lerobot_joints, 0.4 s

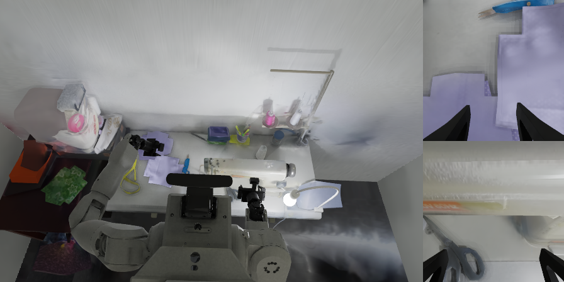R joints 38 -4 -3 137 -7 -47 -2, 363 -244 162, 78 0 -62, -2 -100 -2, 89. L joints 19 45 -27 -86 -14 -1 69, 589 268 96, 16 -52 -84, -96 12 -25, 45. Camera -100 -25 1420, 50 -1 -86, 3 -100 2
{"right_j1.pos": 38.3, "right_j2.pos": -3.7, "right_j3.pos": -3.5, "right_j4.pos": 136.9, "right_j5.pos": -7.2, "right_j6.pos": -47.2, "right_j7.pos": -1.5, "right_grip.pos": 99, "left_j1.pos": 18.8, "left_j2.pos": 44.6, "left_j3.pos": -27.2, "left_j4.pos": -86.1, "left_j5.pos": -13.8, "left_j6.pos": -0.9, "left_j7.pos": 69.4, "left_grip.pos": 49}

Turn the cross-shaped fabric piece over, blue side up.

{"right_j1.pos": 38.3, "right_j2.pos": -3.7, "right_j3.pos": -3.5, "right_j4.pos": 136.9, "right_j5.pos": -7.2, "right_j6.pos": -47.2, "right_j7.pos": -1.5, "right_grip.pos": 98, "left_j1.pos": 20.5, "left_j2.pos": 42.8, "left_j3.pos": -28.7, "left_j4.pos": -82.2, "left_j5.pos": -14.5, "left_j6.pos": -3.0, "left_j7.pos": 70.0, "left_grip.pos": 51}
